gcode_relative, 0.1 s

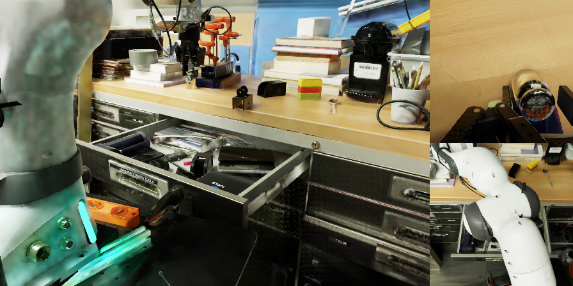R 760 154 396, -1 0 -100, 39 92 0, 53. Camera -294 -398 584, 86 37 -35, 40 -92 0

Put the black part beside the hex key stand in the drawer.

G91 G1 X-6.3 Y-9.9 Z7.8 A0.0 B-0.1 C-2.6 S52.2
